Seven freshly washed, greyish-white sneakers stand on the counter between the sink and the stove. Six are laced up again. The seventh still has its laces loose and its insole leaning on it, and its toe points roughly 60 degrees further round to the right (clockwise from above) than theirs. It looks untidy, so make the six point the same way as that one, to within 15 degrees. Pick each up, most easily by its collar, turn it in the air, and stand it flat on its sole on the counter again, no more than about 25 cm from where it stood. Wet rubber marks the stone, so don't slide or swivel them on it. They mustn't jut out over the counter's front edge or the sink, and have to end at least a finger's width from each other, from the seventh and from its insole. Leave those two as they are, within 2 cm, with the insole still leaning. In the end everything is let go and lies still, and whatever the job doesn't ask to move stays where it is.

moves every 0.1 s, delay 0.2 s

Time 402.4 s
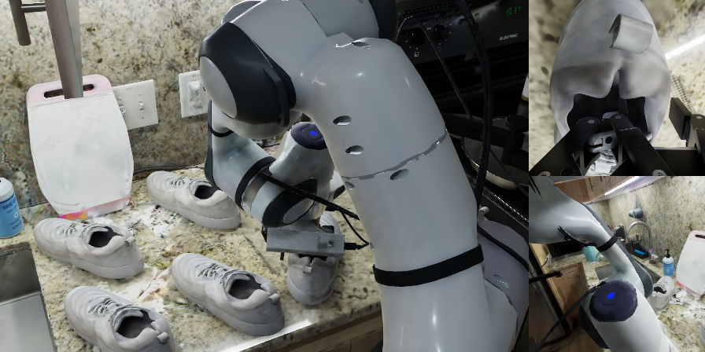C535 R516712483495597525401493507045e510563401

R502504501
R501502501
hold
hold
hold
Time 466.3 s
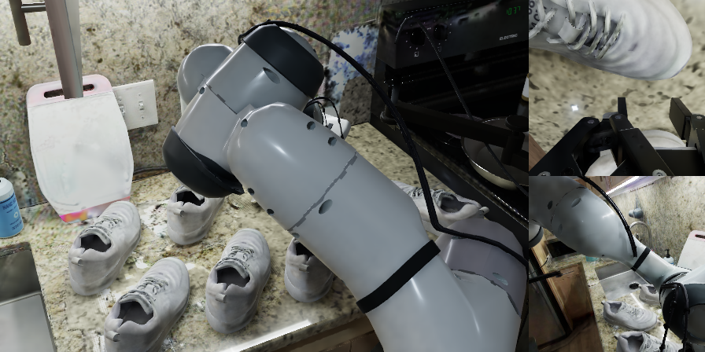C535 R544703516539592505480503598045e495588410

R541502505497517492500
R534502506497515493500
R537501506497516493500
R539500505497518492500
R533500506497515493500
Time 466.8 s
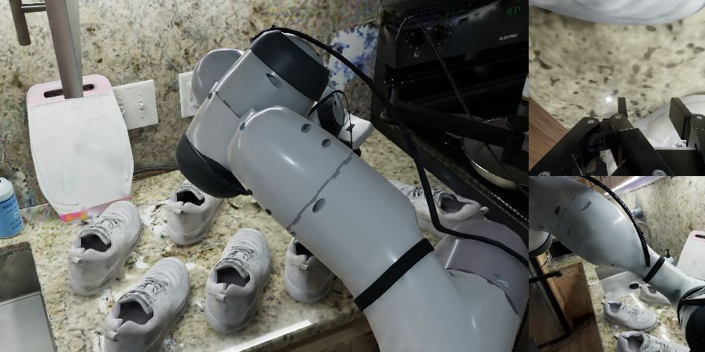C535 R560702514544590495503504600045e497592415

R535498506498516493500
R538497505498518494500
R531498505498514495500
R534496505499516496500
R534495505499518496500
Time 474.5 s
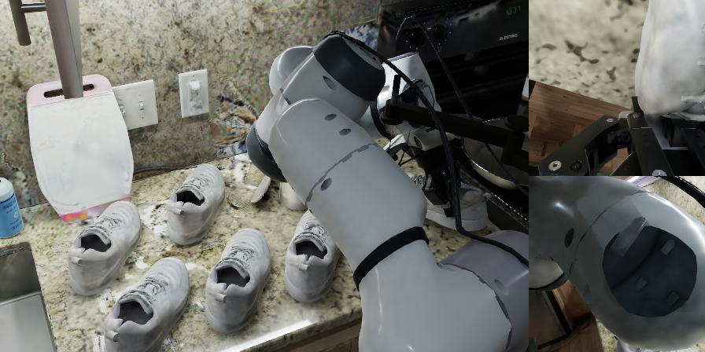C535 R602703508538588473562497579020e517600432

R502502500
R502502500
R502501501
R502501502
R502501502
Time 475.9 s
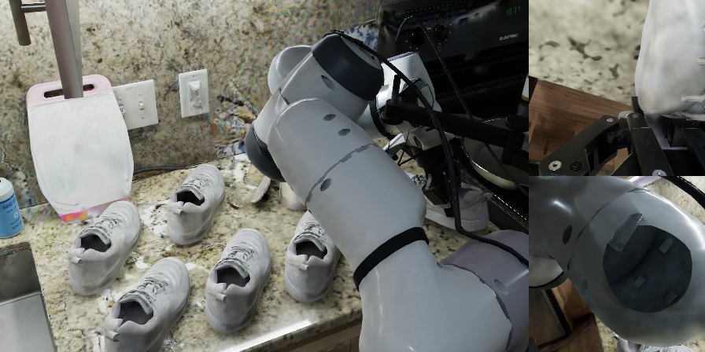C535 R603703508539588473562497578020e517600432

hold
hold
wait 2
R494500497501504501490
R488499493500507501490
R483499491500510501490
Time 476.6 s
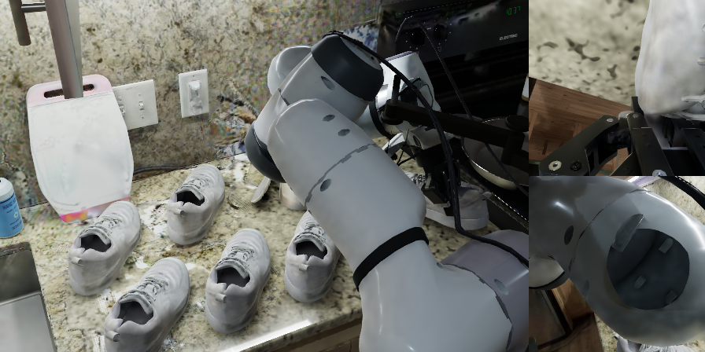C535 R602703508539588473562496578020e517600432

R478499490500512501490
R475499490500514501490
R473499490500515502490
R471499490500516502490
R470499490501518502490
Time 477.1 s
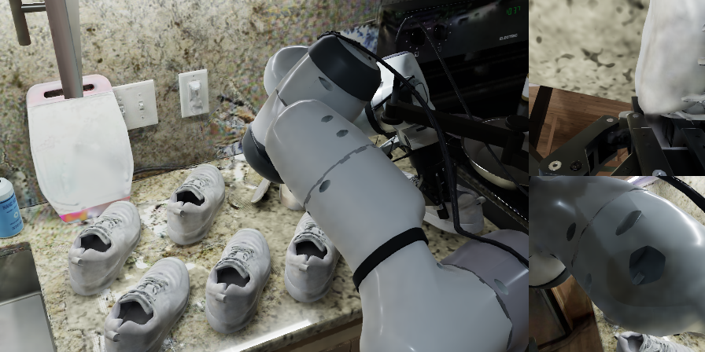C535 R597703505536587467573496568020e516600432

R467498489501519502490
R465498489501520502490
R462498489501522502490
R460498490501523503490
R459498490501525503490
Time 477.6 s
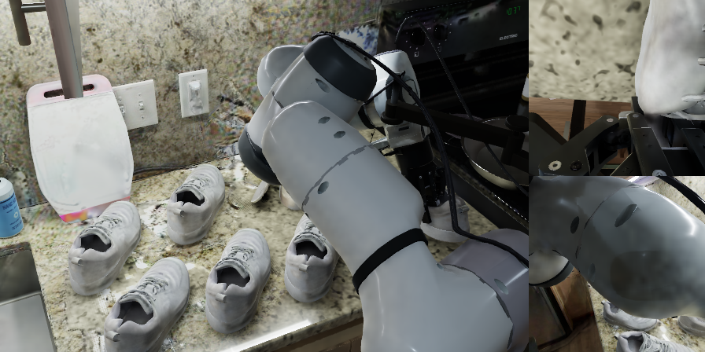C535 R587704501527587460587495549020e514600431

R458498491501526503490
R456497492501527503490
R455496493501527503490
R454496494501527504490e503487497
R455496495501527504490e502487497
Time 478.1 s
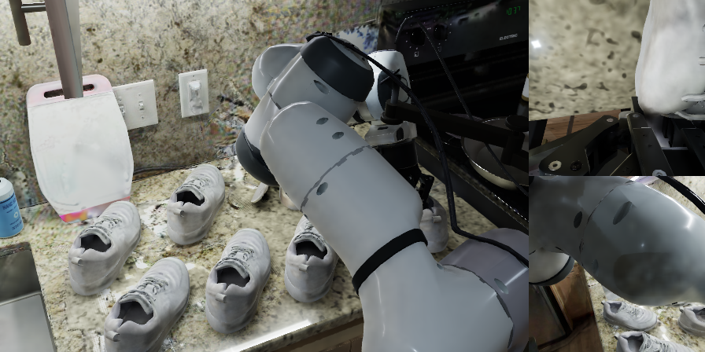C535 R573704497514588454598495519020e513600430

R465496496501520504490
R470503498501516505490
R474508498501513505490
R476512498501511505490
R480511498501509505490e498505500
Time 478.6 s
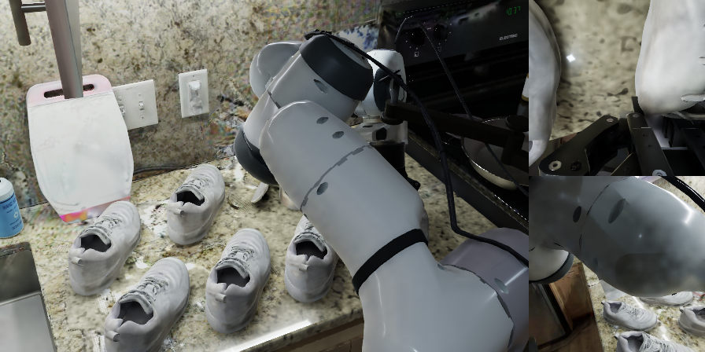C535 R564705496503588452600494496020e513599430

R486511498501507504490e497508501
R491511498500505503490
R495511498500503502490
R496511499
R495508500
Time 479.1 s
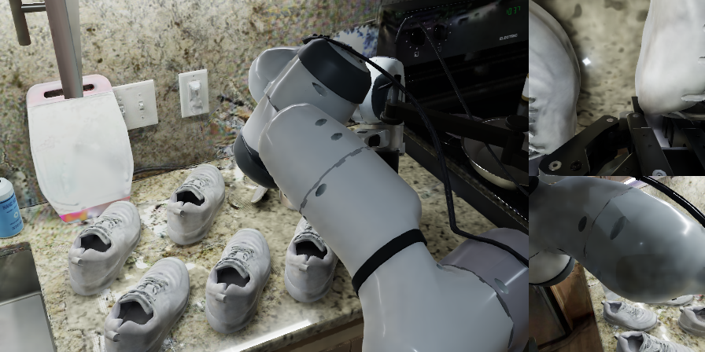C535 R560709496497588453599497489020e513601430

R495506501e494513500
R495505502e494513500
R496504501501500502521
R496503500500499501521
R496502499500499502521
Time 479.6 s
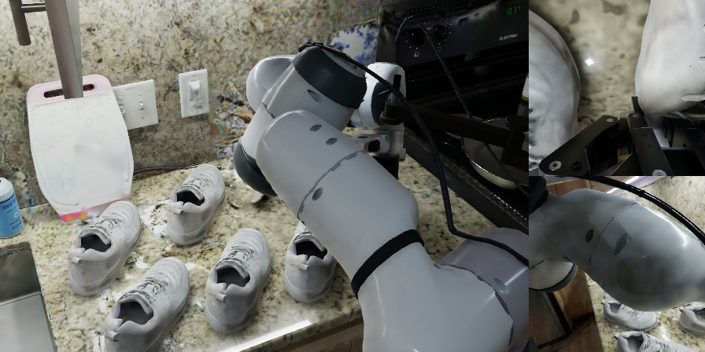C535 R560711496496588453599497486020e512604431

R495502499500499502514
R495503498500499503505
R496504498
R497504498
R498503498
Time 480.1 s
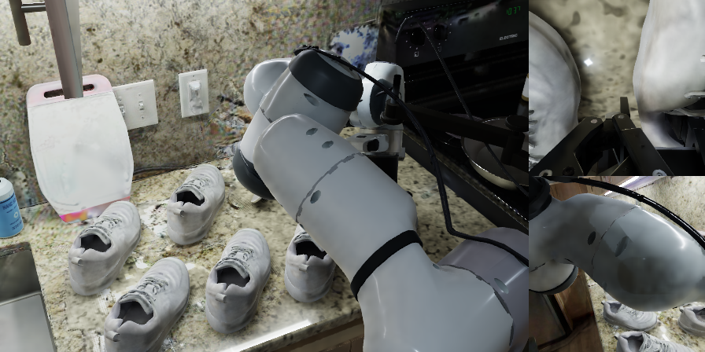C535 R559711496496588453599497487041e511605431

R499501499
hold
hold
hold
hold
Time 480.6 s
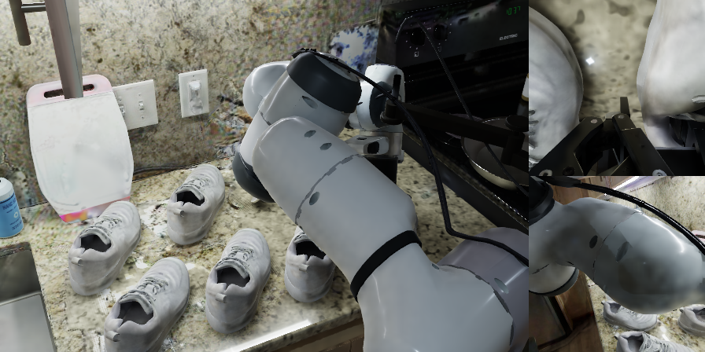C535 R559712496495588453599499488041e511606431

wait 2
R502498501
R504497503
R502487504
R500478505
R498462509e501489498
R497449512e502483497
R496440509
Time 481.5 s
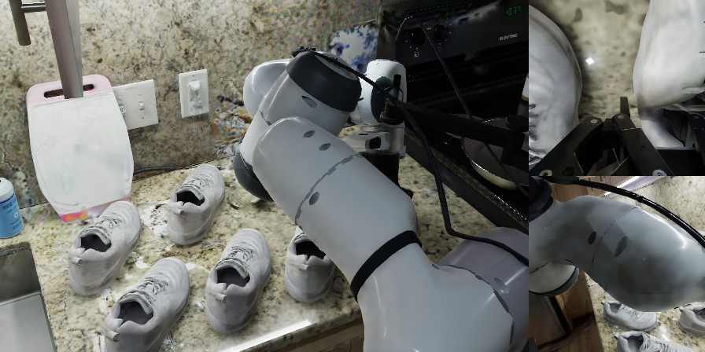C535 R560708497496588453599498488041e511604430

R496437504
R497445494500500500540
R497453486500500500540
R497470486499500500540
R498484486499500501535
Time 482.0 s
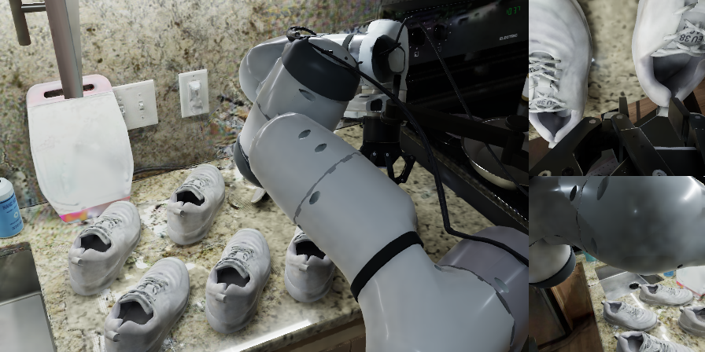C535 R559687500496589454599498488052e510599428

R499494489499500501526
R502498490499500500517e498495497
R502498492499500500508e498496497
R502498493
R501498495
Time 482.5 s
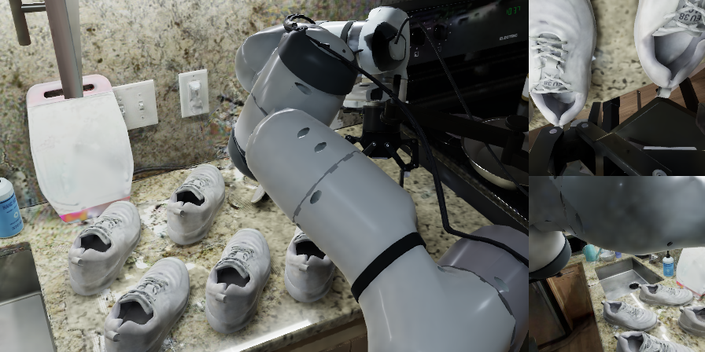C535 R558684497495588454599499488088e509596426

R501497497
R500497499
R500498500
hold
hold
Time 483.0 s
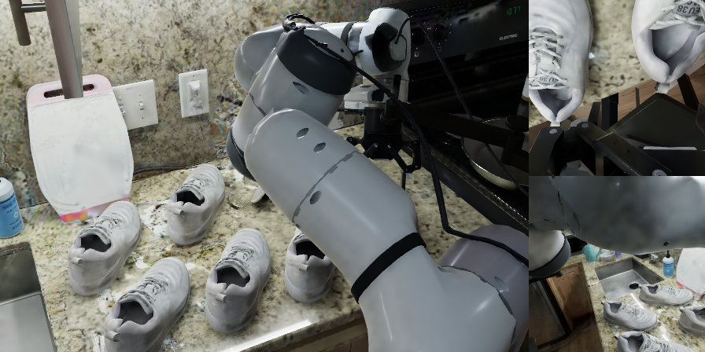C535 R558683496496588453599498488088e509595426

hold
hold
hold
hold
hold
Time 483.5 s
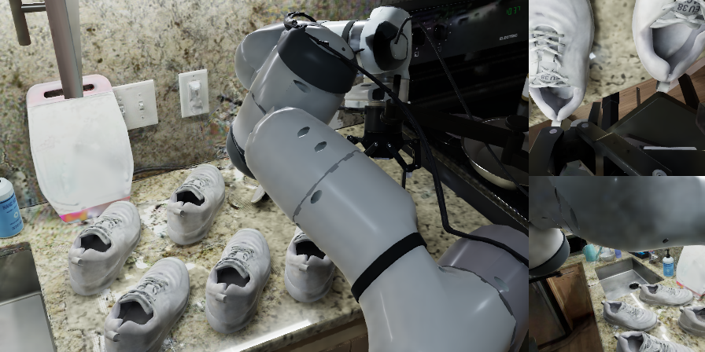C535 R558683496495588453599499488088e509595426

hold
hold
hold
hold
hold
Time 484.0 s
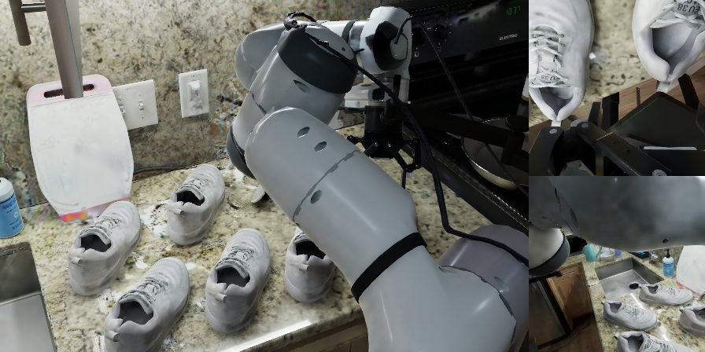C535 R558683496495588453599499488088e509595426

hold
hold
hold
hold
hold
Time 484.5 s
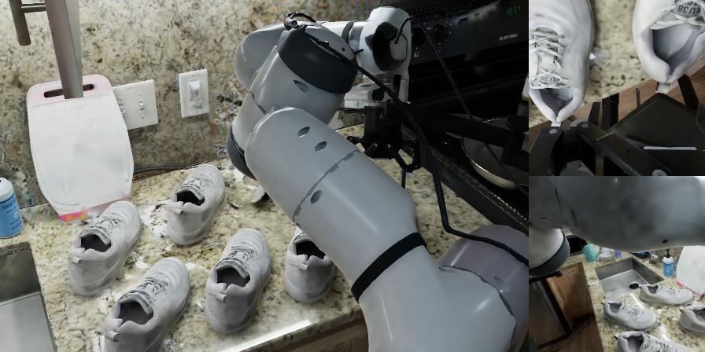C535 R558683496495588453599499488088e509595426

done
